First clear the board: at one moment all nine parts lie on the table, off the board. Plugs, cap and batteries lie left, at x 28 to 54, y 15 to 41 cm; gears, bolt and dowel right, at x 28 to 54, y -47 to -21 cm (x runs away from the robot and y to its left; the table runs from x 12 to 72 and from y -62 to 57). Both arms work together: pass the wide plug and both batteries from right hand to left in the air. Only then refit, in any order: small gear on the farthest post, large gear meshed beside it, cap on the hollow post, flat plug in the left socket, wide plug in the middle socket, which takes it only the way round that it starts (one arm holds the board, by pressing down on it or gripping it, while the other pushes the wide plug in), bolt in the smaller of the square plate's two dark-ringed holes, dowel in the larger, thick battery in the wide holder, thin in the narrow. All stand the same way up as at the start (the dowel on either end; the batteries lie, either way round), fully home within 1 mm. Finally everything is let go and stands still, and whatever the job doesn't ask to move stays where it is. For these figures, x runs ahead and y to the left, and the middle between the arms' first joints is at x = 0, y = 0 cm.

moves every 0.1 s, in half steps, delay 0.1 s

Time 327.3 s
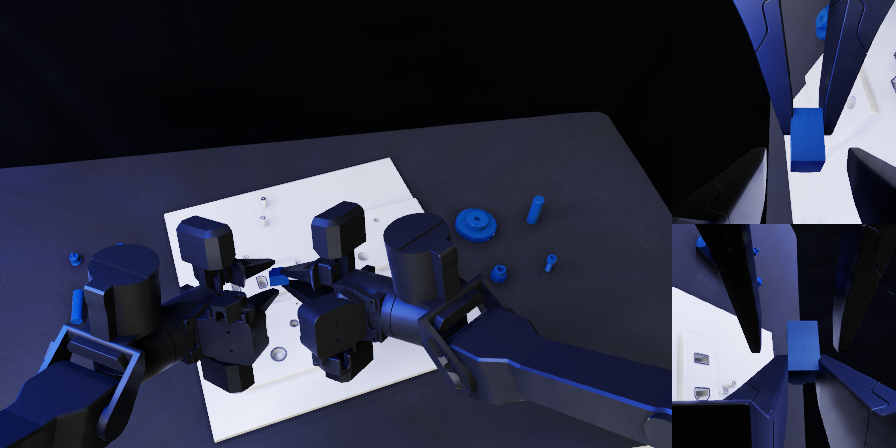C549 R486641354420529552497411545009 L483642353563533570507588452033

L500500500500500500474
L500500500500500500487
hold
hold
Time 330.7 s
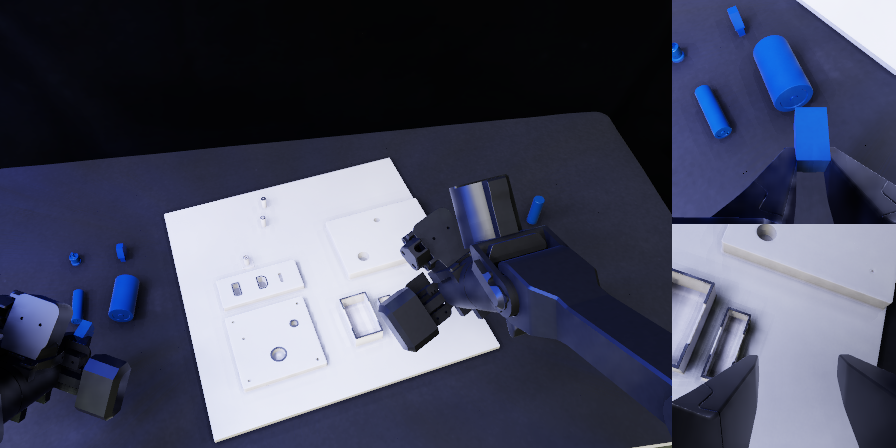C549 R532660364483581556586485549032 L423664345513566574596509475010

R550566533471558512500 L465570499493478484500
R523560525487530505500 L490568500497494493500
R508544520495512503500 L496560501
R500524510 L500540502
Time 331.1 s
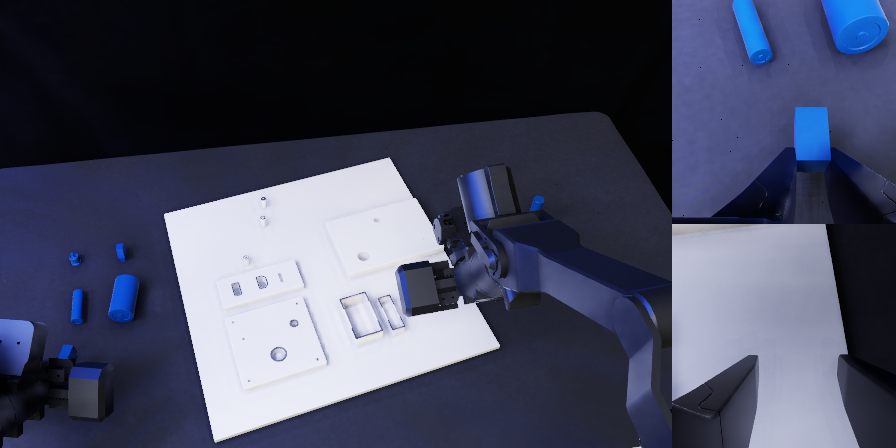C549 R540673369495589545598497517032 L417678345509569571599497490010

R502508502 L500524502
L500510500
hold
hold
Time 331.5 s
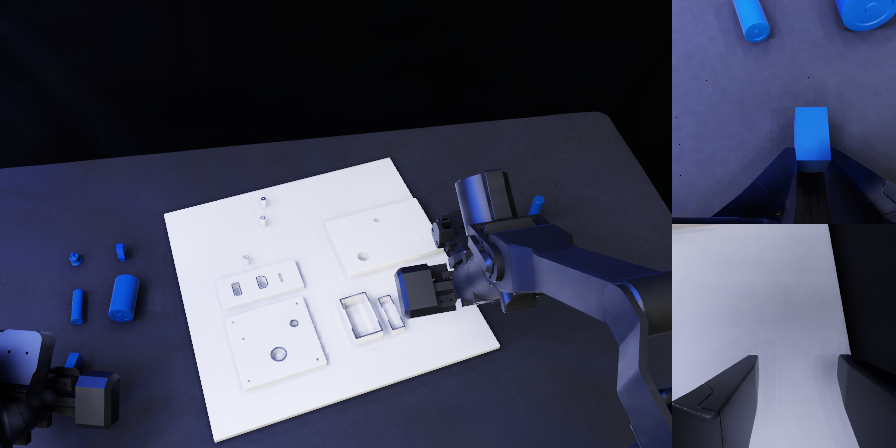C549 R541674370495589545599497517032 L417681345509569572599497490010

hold
L500502500500500500523
L500502500500500500523
L500500500500500500514
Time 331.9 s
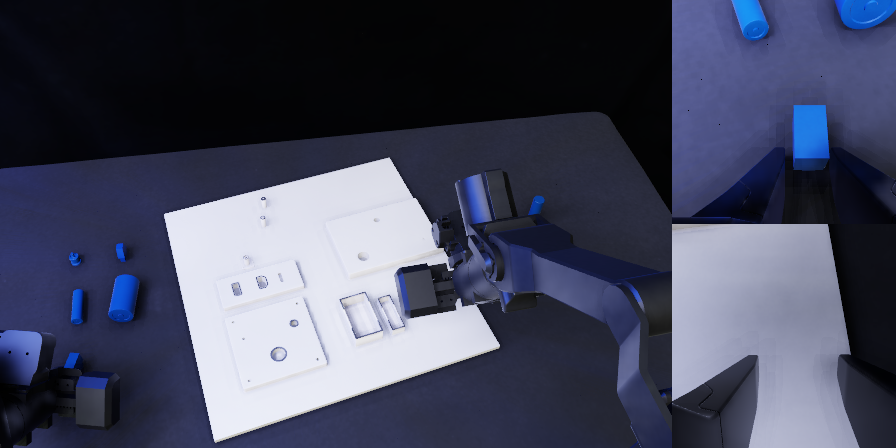C549 R541674370495589545599497517032 L417681345509569572599497490027

hold
hold
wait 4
L499482487498500502500
L498462473
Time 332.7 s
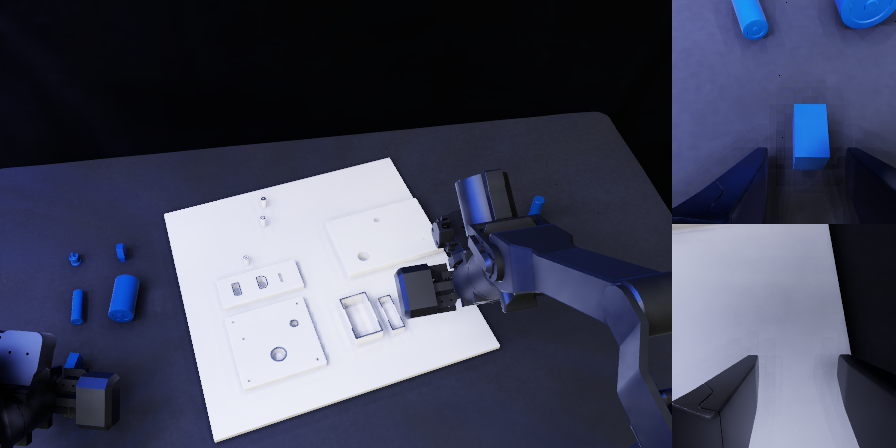C549 R541674370495589545599497517032 L417680345509569572599498490032

L494438460497498503500
L496426450495498503500
L498440463490488490500
L501460478487478477500
